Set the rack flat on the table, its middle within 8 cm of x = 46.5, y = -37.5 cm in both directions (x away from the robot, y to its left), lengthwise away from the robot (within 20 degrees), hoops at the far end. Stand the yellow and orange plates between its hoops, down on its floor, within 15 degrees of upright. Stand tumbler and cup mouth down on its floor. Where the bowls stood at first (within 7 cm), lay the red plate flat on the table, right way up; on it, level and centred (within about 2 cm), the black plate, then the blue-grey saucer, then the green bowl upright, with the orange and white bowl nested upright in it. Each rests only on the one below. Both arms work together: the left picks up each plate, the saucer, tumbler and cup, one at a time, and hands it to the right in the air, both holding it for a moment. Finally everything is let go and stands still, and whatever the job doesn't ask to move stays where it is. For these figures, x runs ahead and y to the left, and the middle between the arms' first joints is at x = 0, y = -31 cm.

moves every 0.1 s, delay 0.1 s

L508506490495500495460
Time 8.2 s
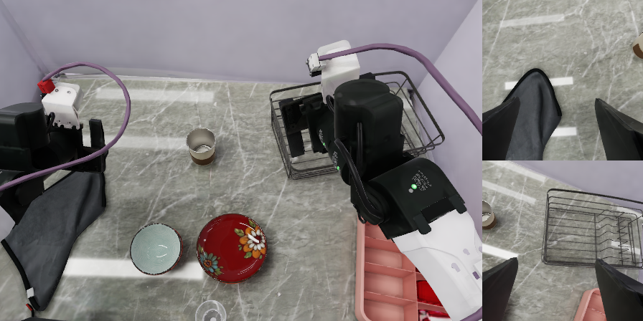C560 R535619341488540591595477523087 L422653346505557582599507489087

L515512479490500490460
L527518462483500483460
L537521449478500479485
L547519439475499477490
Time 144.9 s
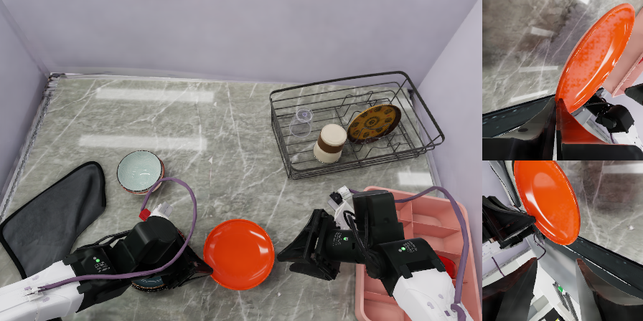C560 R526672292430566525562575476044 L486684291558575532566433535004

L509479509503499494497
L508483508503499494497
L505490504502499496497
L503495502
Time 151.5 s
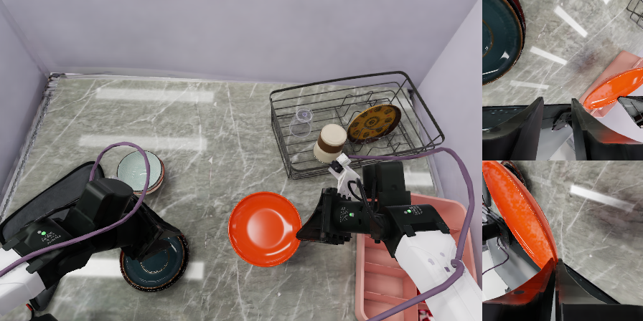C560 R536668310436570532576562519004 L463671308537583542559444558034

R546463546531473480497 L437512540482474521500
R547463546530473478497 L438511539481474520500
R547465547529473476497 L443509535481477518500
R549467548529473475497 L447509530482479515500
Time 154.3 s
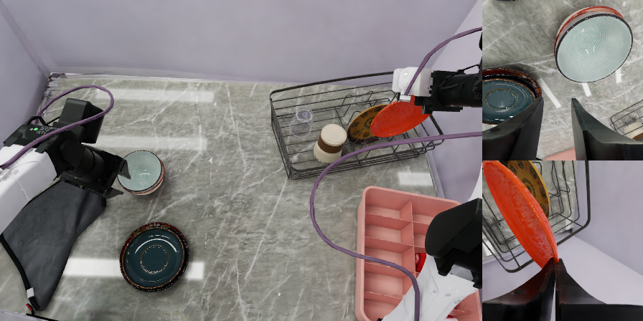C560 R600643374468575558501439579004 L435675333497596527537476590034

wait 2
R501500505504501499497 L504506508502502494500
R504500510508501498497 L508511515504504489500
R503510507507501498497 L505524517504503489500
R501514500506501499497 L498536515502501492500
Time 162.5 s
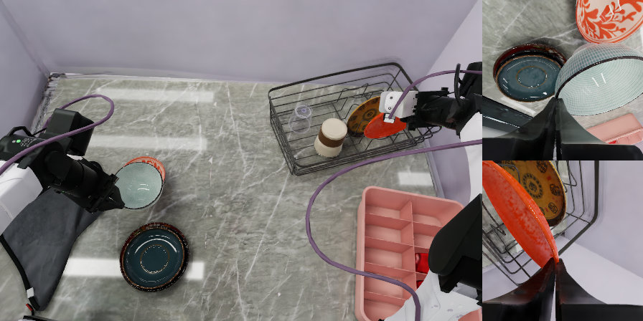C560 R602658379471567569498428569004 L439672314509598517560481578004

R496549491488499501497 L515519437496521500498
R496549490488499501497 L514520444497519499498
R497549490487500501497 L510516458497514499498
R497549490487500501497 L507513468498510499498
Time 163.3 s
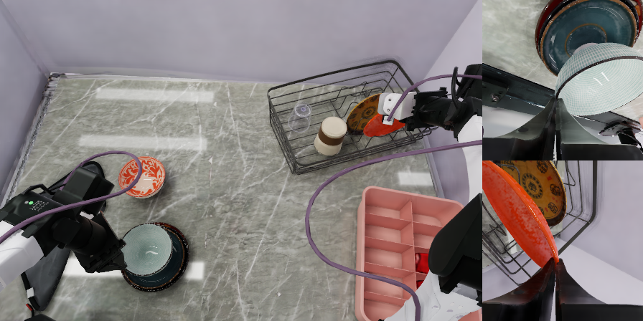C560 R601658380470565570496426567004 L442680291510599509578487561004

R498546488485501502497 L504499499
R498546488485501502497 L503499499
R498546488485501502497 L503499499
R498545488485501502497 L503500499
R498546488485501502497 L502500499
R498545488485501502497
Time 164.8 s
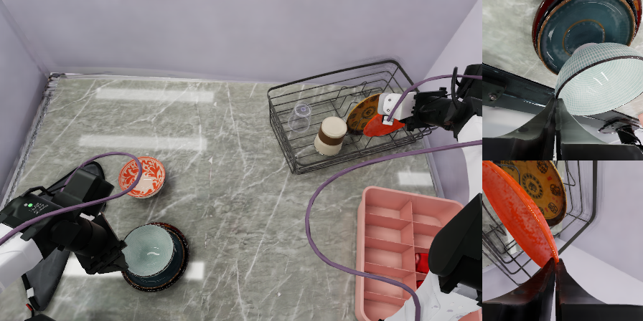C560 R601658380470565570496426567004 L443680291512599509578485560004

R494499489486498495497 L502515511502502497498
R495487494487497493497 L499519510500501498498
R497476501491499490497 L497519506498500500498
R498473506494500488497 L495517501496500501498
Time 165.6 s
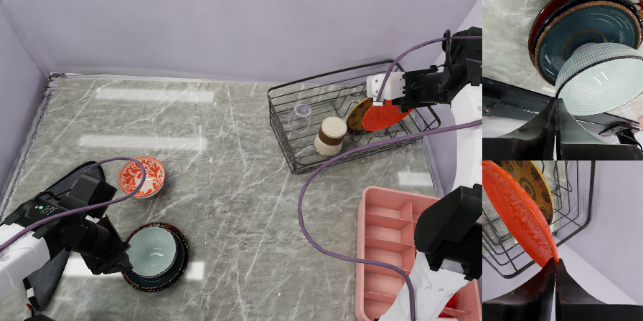C560 R595650385476576561485435575004 L443686292514599509578484561004

R499488509503500495497 L498504501
R503489504502501496497 L498503501
R506489502502501496497 L498503500
R506489502502501497497 L498501500
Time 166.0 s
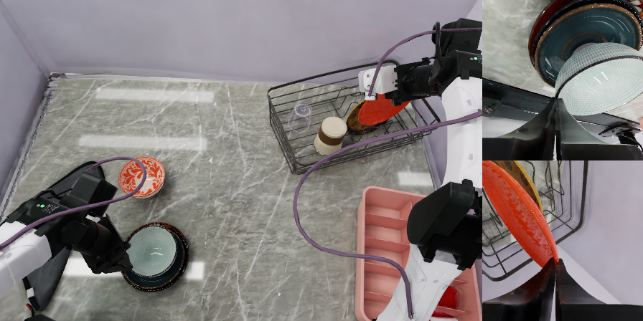C560 R593650388478577560482436575004 L443687292514599507578485560004

R505489502503501497497
R505490502503501497497
R505491502503501497497
R504491502503500498497
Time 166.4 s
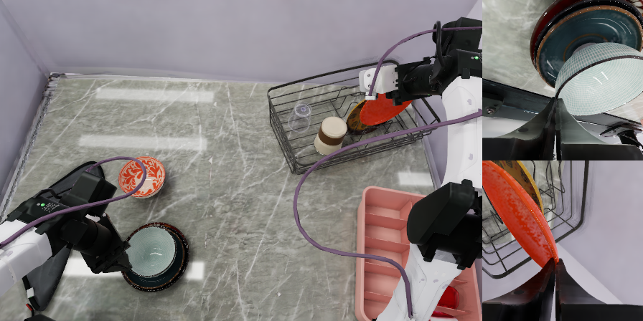C560 R594649388479577560482436575004 L443687292514599507579485560004

R502491502503500499497
R501492502
R501495501
R501496501
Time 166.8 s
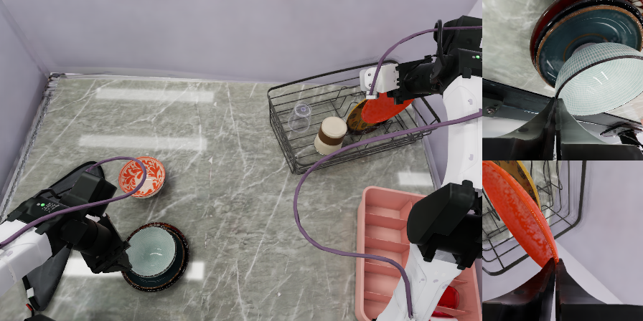C560 R594648388480576562481435574004 L443687292514599507579485560004

R501496501
R501496501
R501496501
R501497500
R501497500
R500497500
R500498500
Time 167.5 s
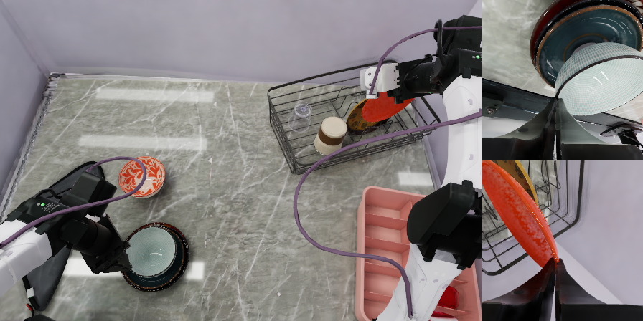C560 R594648389480576562481435573004 L443687292514599507579485560004

R499498499
R500498499
R499498499
R499498499
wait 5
R502497507506502499497 L501500501500500500534
R505495514511503498497 L501500501501500500534
R504508509509503499497 L500500501501500500528
R503522503504502501497
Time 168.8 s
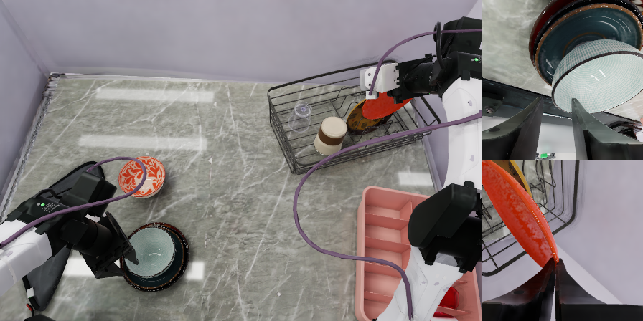C560 R594647390481573566480432570004 L443687292514599507579484560036

R503533499500502503497 L496494495498500502500
R502537498498502504497 L494487489496501502500
R501534497497502504497 L492477504499495501500
R503528494496502504497 L491471519502490500500
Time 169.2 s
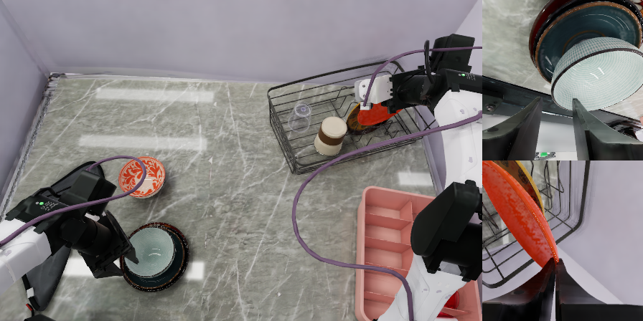C560 R594657389480574565481432571004 L443684292514599506578485560037

R503516496498502503497 L489472545506481498500
R503512496498502503497 L488477563508475498500
R503512497498502502497 L485489575507470497500
R503512497497502502497 L484496581508467497500
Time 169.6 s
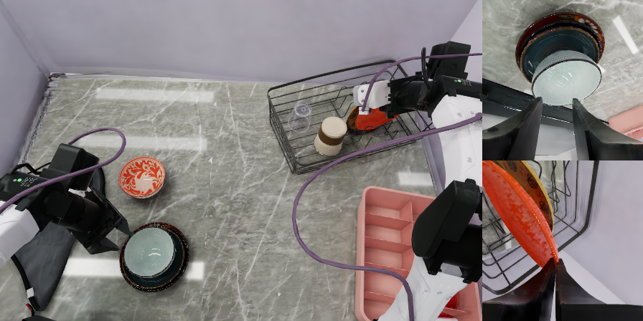C560 R594658388480573565481432571004 L440676306515598515566479572037

R502513497497502502497 L484500578508469497500
R502512497497502502497 L484501572508472498500
R502512497497502502497 L486502554506480500500
R502512497497502502497 L488502539504486501500
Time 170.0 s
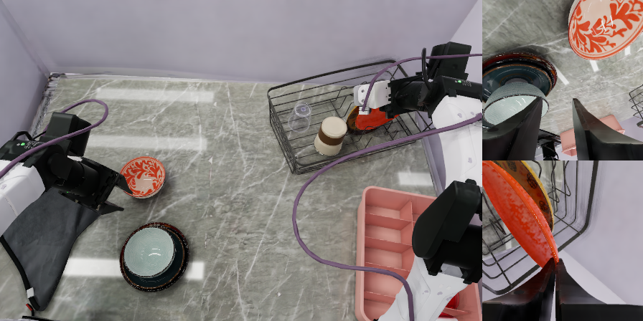C560 R594658388480573566482431571004 L437677327514596522542474587037

R502512497497501501497 L491502523503492502500
R501511498497501501497 L493501514503495502500
R500511498497500500497 L494501509503497503500
R501511498497500500497 L494501507502498503500
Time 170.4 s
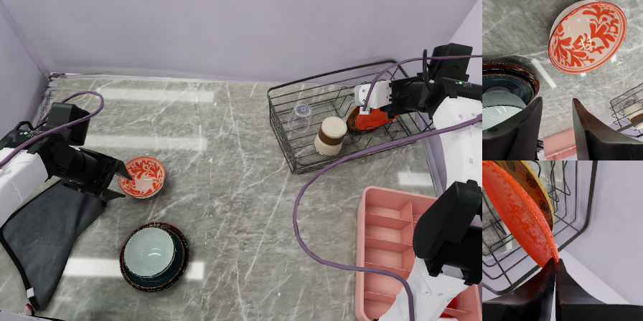C560 R594658388479572566484431570004 L436677333513596524535472590037

R500511498497500500497 L494501506502498503500
R500511498497500500497 L495501506502498503500
R500511498497500500497 L495501506502499502500
R500510498497500500497 L496501504
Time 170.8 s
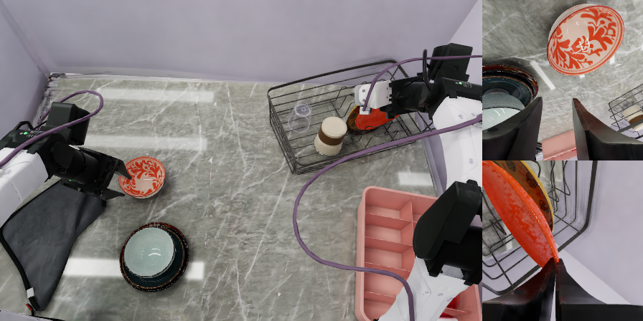C560 R594658388479572566484431570004 L436677334511596526534472590037

R501510498497500500497 L498501503
R500510498497500500497
R500510498497500500497
R500510498497500500497
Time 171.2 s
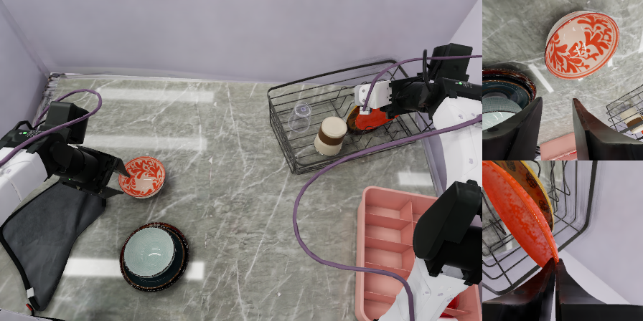C560 R594658388479572566484431570004 L435677335511596527534471590037

R500510498497500500497
R500510498497500500497
R501510498497500500497
R500510498497500500497
R501508495495501500497 L502506505503500500500
R501506492493501501497 L503513510506500500500
R502502493494501500497 L505527510506500500500
R503497495496501500497 L506541506503500500500
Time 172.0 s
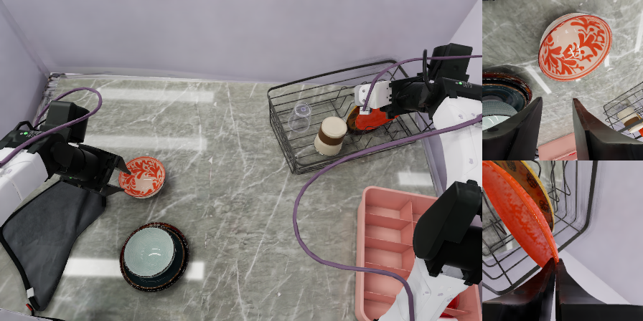C560 R594660387479574564484432572004 L435678337511595531534468588037

R504485502 L505545500499500500500
R504473505506501498497 L505542498497500500500
R504472505507501497497 L505531496497500500500
R504475506507501497497 L505523494497500500500
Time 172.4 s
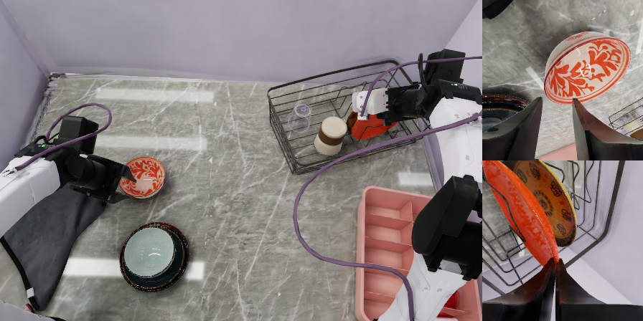C560 R594665386478577560485437576004 L435690337511595529533469589037

R504478506507501497497 L504515493
R504481506507501497497 L503511492
R504483505507500498497 L503509492
R503483504506500498497 L503509492
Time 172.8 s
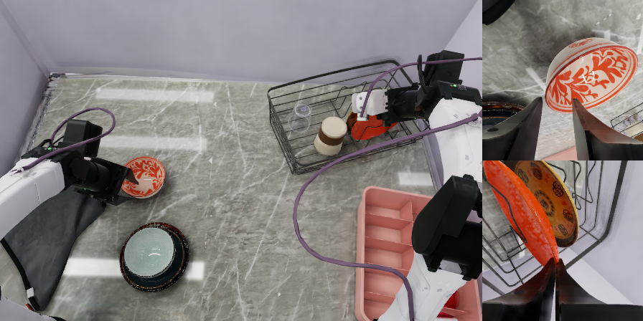C560 R594667386478578559485437577004 L436692338511595529533469589037

R503479504507500498497 L503509491497500501500
R503476505507500498497 L503509491497500501500
R502475505507500498497 L502507492497500500500
R502472506507500498497 L501504495
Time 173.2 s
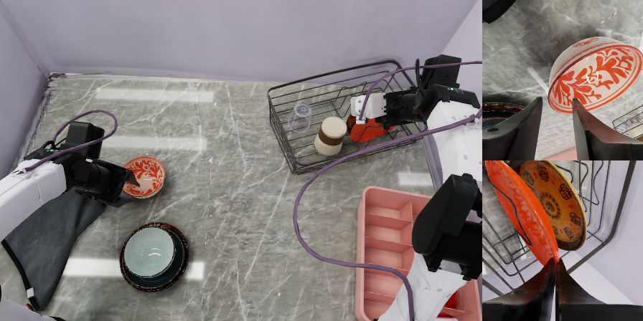C560 R594669385478578559486438577004 L436694336510595528534470589037

R502472506507500498497 L500502498
R503472506507500498497
R502473505507500498497
R502473505507500498497
R502474505507500498497
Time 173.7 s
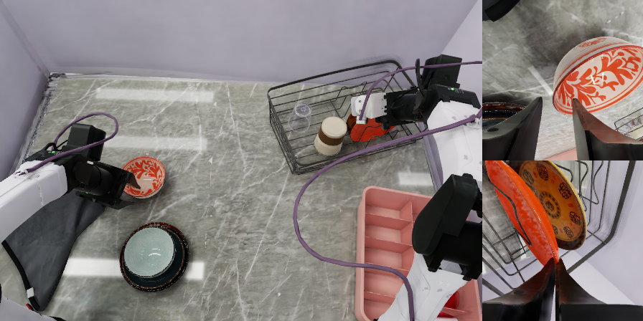C560 R595669385479578559486438577004 L436695335510596527533471590037

R501475505506500498497
R500480504505499499497
R499489503503499499497
R498500500
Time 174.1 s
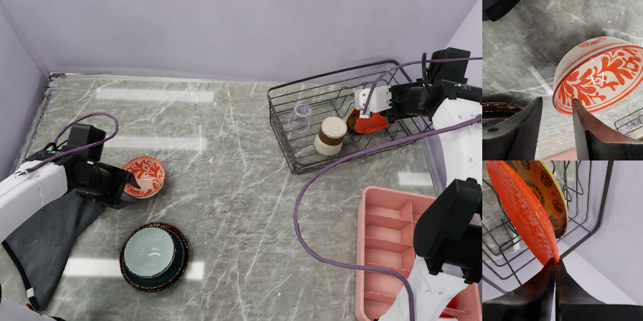C560 R596661387481574564485433573004 L436695335510596527533471590037

R498506500
R498506500
R498506500
R498506500
R498506500
R499506500
R499506500
R499506500
R499506500
R500506502500500501497 L500500500500500500464
R500507504502500501497 L500500500500500500464
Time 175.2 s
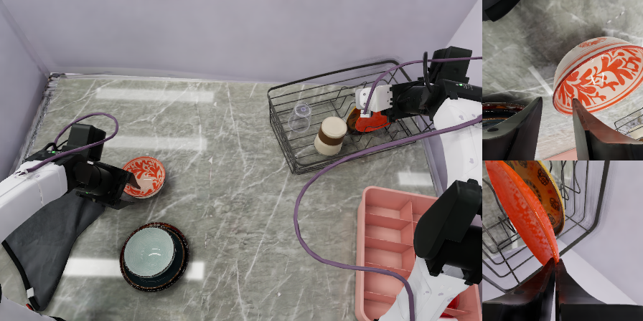C560 R596661386481575564484433573004 L436695335510596527533471590024

R500509504 L500500500500500500477
R499511505
R499509503
R498509501500500501497
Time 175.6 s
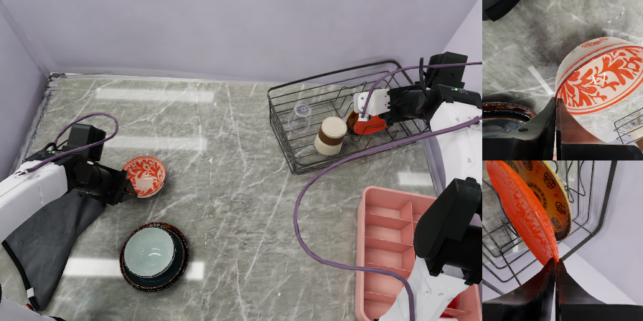C560 R596665387481574564484433573004 L436695335510596527533471590004

R498507501
R498502501
hold
hold
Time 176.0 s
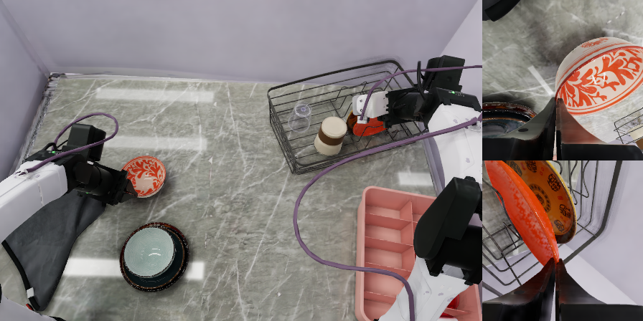C560 R596666387481575564484433573004 L436695335510596527533471590004

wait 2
R500502502501500501497 L499495495498500501497
R500503503 L499490490496500501497
R500507504 L501477479494504501497
R499509504 L503463470493507501497
R499511502 L506448457495511501497
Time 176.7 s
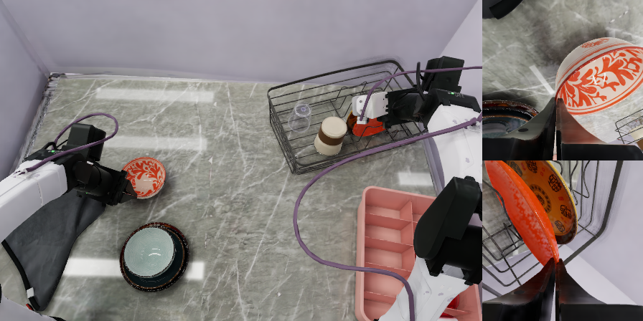C560 R596667387481574564484433573004 L436693332510597522534476591004

R499513501 L509436451498515500497
R499509501 L512431447503518499497
R499504502 L515433444505519498497
R500501501 L517448438505521497498
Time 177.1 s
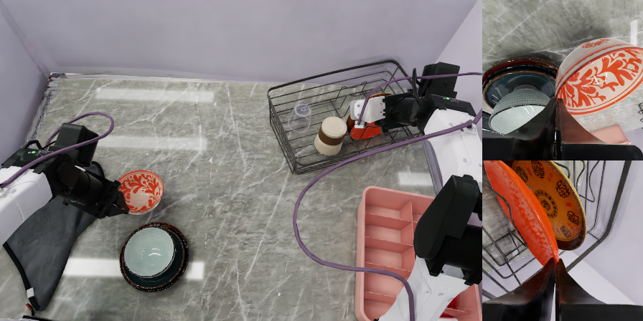C560 R595670387480574564484433573004 L438678317511598518547479586004

R501501501 L519460434505522497497
R501502501 L517478439505521496498
L515493442504520496498
L511503455502515497498
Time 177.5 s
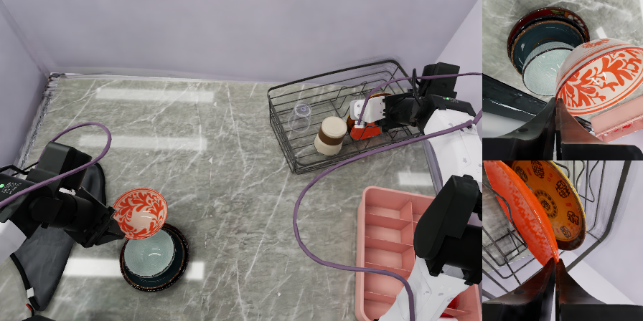C560 R595670387480574564484433572004 L442670301516597521561474575004

L509504467502512497498
L507500483502507497498
L505496493503505497498
L505493498503503497498
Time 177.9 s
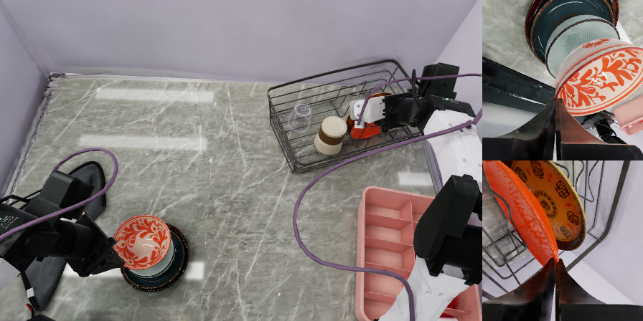C560 R595670387480573565484432572004 L443673291517597518568475569004

L504493500503503497498
L505493500503502497498
L504493500503502497498
L504493500503502497498
L503493500503502497498
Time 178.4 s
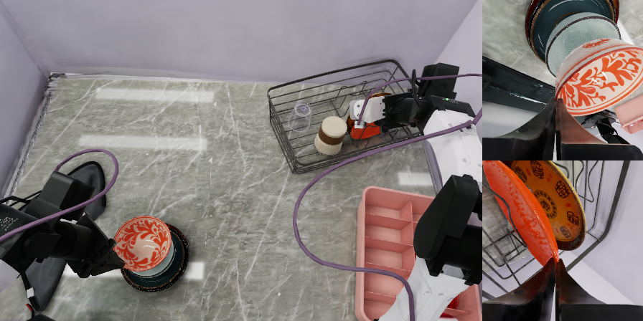C560 R595670387480573565484432572004 L443672290518597518569474568004

L503495501502501498498
L502497502
L501498502
L501498502
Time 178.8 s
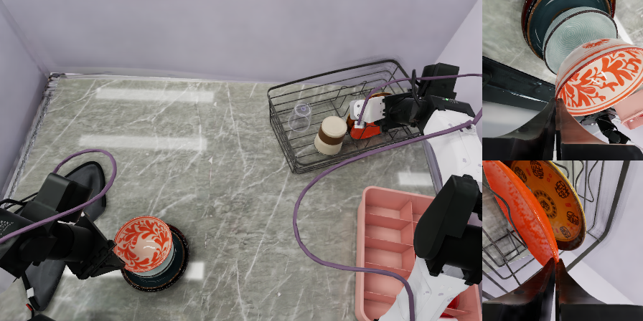C560 R595670387480573565484432572004 L444671290520596519569472567004

L500498502
L500498502
L500498502
L500498502
L501498502
L500499502
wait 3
R500501500498501500527 L501505505502501499498
R500501500499500500527 L502510508503502498498
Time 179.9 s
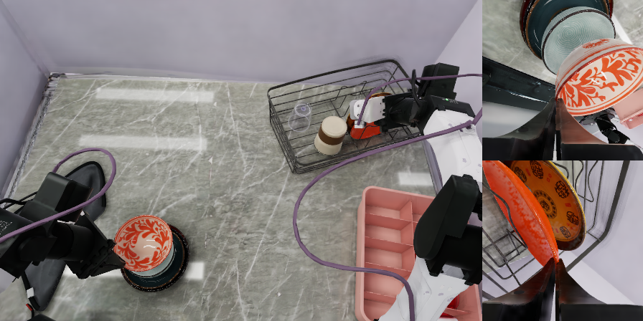C560 R595670387480573565485432572006 L444671290521596520569471566004

R500501500499500500523 L500518508502501499498
L499526504
R500497494498499500500 L496529500
R500494489497498501500 L496528500
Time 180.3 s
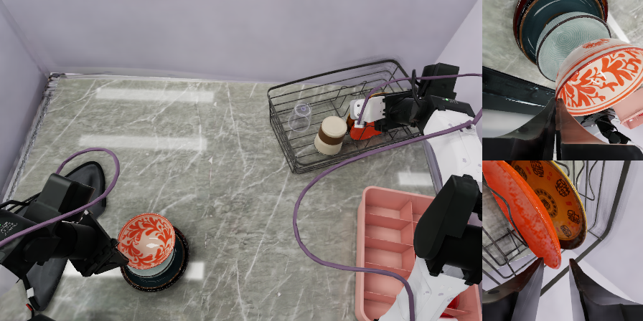C560 R596671387481574565485433572030 L444675292522595521570469565004

R501484480495499502500 L497524501
R503472473494500502500 L498523501
R505461470492512507500 L498521498498499500498
R506452470491523511500 L497519496497499500498
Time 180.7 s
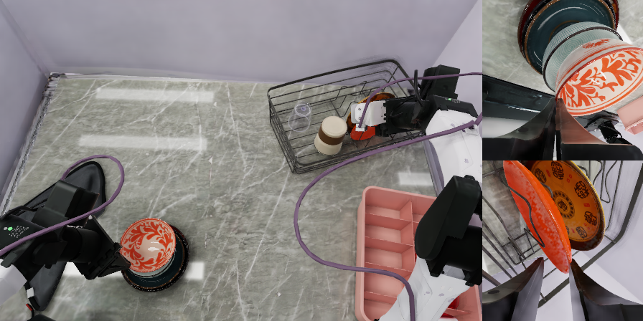C560 R596672382480578559488438578030 L444680292522595521570470565004

R503455475491533515500 L497514496497499500498
R500465477489539517500 L497511497
R497480477487542518500 L498510497
R491489478485543519500 L498510497
